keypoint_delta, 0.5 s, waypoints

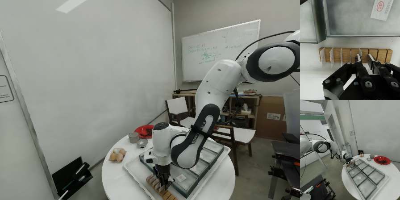R 19 581 488, -3 100 1, 65 2 -76, 21. Camera 628, -2 24 97, 100 9 0

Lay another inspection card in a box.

R499508500512500484484500516
